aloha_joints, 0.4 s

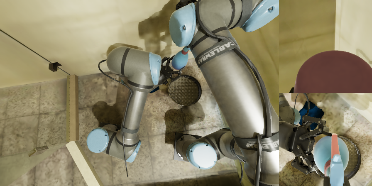R joints -61 -88 -86 -97 92 -27, 473 -129 552, -1 3 -100, 83 -56 -2, 15. L joints -100 -147 -116 116 54 -200, 472 -129 395, 58 -70 42, 77 64 0, 81. Camera 101 11 1059, 24 9 -97, 13 -99 -6
[-1.746, -2.573, -2.026, 2.029, 0.941, -3.498, 0.93, -1.065, -1.536, -1.503, -1.695, 1.603, -0.470, 0.17]

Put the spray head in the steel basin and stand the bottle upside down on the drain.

[-1.744, -2.643, -1.994, 2.071, 0.940, -3.499, 0.48, -1.066, -1.544, -1.427, -1.764, 1.602, -0.505, 0.00]
